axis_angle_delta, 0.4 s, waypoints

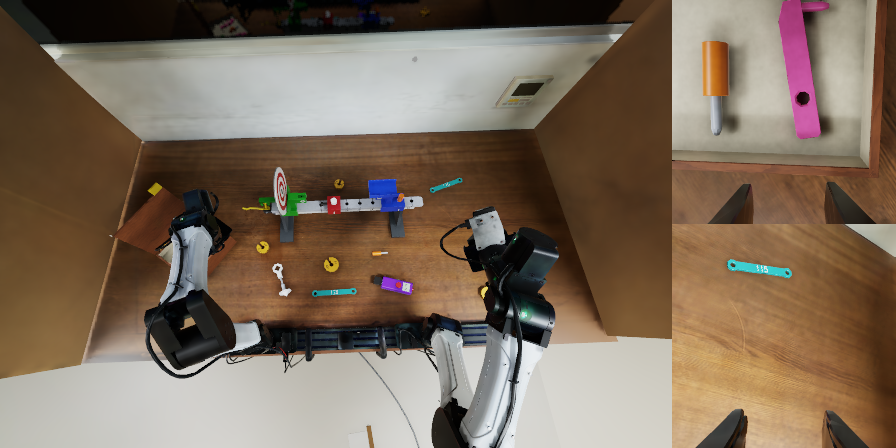R 226 -326 307, 73 -27 -63, 13 -85 51, 31. L 289 393 120, 12 32 -94, 83 -55 -8, 29. Camera 40 22 909, 35 0 -94, -3 -100 -1

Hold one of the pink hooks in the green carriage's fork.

right position: 0.0 0.0 0.0; gripper: 3.2
left position: 2.3 2.9 -1.3; rotation: -0.15 -0.52 0.84 9.6; gripper: 2.9
